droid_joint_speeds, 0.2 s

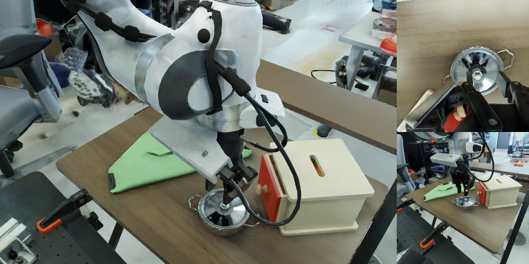R joints -6 22 0 -131 -4 153 -3, 523 -57 85, -2 -2 -100, 0 100 -2, 41. Camera 217 -325 557, 53 56 -63, 73 -69 0

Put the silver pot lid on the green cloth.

[-0.01, 0.15, 0.00, 0.05, 0.02, 0.11, -0.03, 0.53]
